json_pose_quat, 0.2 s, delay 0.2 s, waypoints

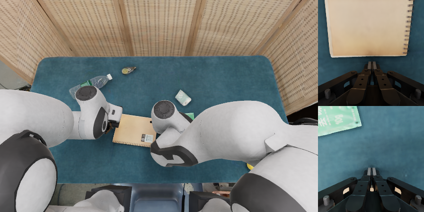R 345 11 23, -1 0 -100, -100 6 1, 1. L 361 271 31, -8 0 -100, -100 6 8, 1. Camera 150 15 867, 37 2 -93, 7 -100 0
{"right": {"position": [0.345, 0.011, 0.023], "rotation": [0.003, 0.685, -0.729, -0.002], "gripper": 0.001}, "left": {"position": [0.361, 0.271, 0.031], "rotation": [0.029, 0.685, -0.727, -0.026], "gripper": 0.001}}

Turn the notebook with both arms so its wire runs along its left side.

{"right": {"position": [0.345, 0.012, 0.022], "rotation": [0.000, 0.686, -0.727, 0.000], "gripper": 0.000}, "left": {"position": [0.362, 0.270, 0.027], "rotation": [0.029, 0.685, -0.728, -0.023], "gripper": 0.000}}
